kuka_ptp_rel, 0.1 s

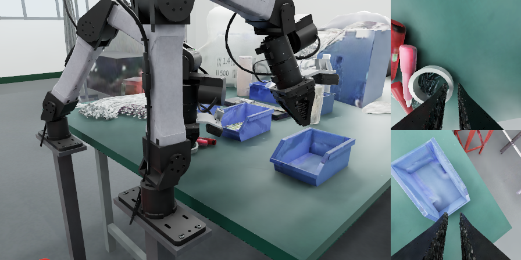R joints -7 90 73 -54 16 23, 340 -350 147, 27 -31 -91, -57 -81 11, 21. L joints -59 126 95 -62 -9 -18, 233 -72 22, 11 12 -99, -65 -74 -16, 20. Camera -289 -683 357, 63 70 -33, 74 -67 0

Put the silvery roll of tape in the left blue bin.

R: GRIP(21.6)
L: PTP_REL {A1 -0.02, A2 0.05, A3 0.09, A4 -0.06, A5 0.00, A6 -0.02}
L: GRIP(19.9)
